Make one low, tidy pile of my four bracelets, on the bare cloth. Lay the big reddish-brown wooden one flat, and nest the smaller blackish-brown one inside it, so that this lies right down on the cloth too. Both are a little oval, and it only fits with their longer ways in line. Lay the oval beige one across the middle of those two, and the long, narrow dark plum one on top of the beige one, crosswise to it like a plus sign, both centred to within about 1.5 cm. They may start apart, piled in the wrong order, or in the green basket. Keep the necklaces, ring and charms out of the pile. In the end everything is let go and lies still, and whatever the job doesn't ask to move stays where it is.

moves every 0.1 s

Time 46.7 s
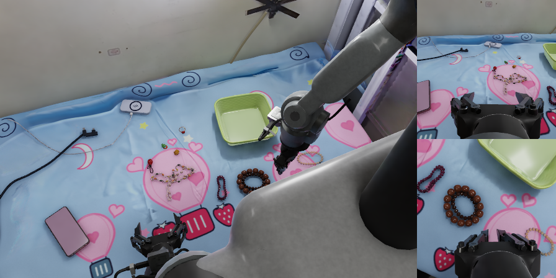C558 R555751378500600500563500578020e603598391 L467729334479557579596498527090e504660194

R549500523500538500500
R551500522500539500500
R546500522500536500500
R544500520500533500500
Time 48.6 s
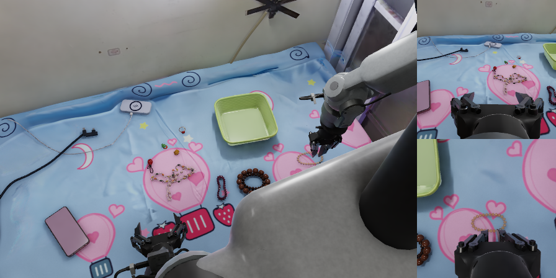C558 R584752392500600500599500513020e637603382 L467729334479557579596498527090e504660194

R522510509e516510491
R520514507e514513492
R516517505
R509515502
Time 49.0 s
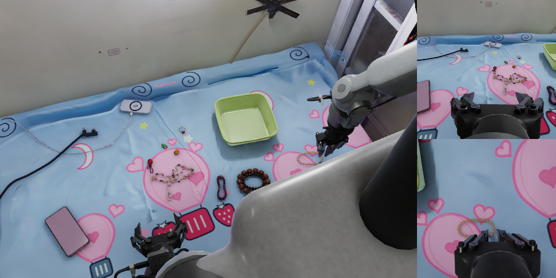C558 R590757395500600500599500512020e641606380 L467729334479557579596498527090e504660194

R504511501
R500506500500500500490
R499503501500500500490e503506498
R500502501500500500483e505506497
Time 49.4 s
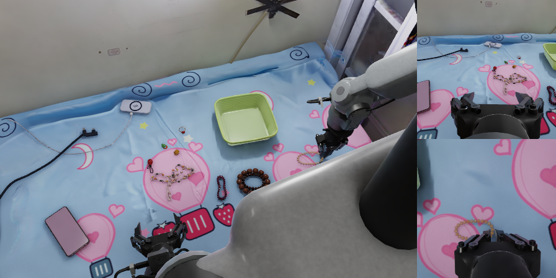C558 R591760395500600500599500512010e640608380 L467729334479557579596498527090e504660194

R501502500500500500488
R502502500500500500495
R501501501500500500495
R501500501500500500495
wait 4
R500493500
